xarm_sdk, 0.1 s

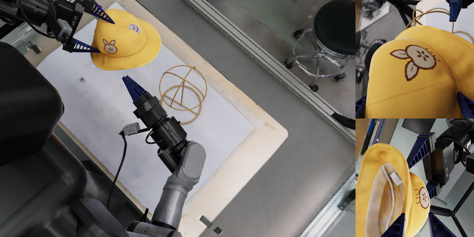R 301 57 350, 5 96 26, -46 -21 87, 26. L 339 177 392, 45 -70 -55, -79 -2 -62, 92. Camera 155 -277 1168, 20 18 -96, 69 -72 1
right.set_servo_cartesian([301.5, 56.9, 350.0, 73.4, 25.5, 169.5])
right.set_gripper_position(216)
left.set_servo_cartesian([339.3, 177.1, 391.7, -131.6, -34.3, -120.8])
left.set_gripper_position(756)

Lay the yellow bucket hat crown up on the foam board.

right.set_servo_cartesian([305.2, 47.5, 348.9, 82.0, 30.3, 175.0])
right.set_gripper_position(254)
left.set_servo_cartesian([330.1, 179.3, 356.6, -132.3, -34.6, -123.9])
left.set_gripper_position(427)
